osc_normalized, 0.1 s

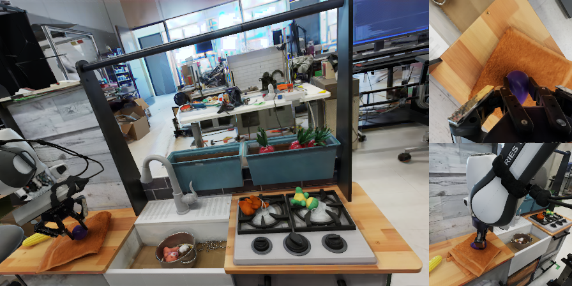R 625 258 55, 10 -8 -99, -79 60 -13, 36. Camera 236 -333 443, 90 25 -37, 18 -96 -21

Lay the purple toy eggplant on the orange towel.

[0.000, -0.004, 0.002, -0.001, -0.003, -0.004, 0.85]
